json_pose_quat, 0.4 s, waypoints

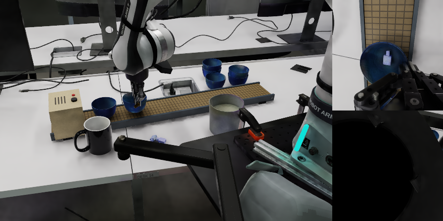R 536 279 91, 15 -1 -99, -99 4 -15, 4. Camera -384 528 667, 79 -30 -54, -36 -93 0
{"arm": {"position": [0.536, 0.279, 0.091], "rotation": [0.051, -0.690, 0.720, -0.053], "gripper": 0.004}}

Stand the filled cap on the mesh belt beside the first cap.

{"arm": {"position": [0.543, 0.288, 0.082], "rotation": [0.057, -0.683, 0.726, -0.061], "gripper": 0.000}}
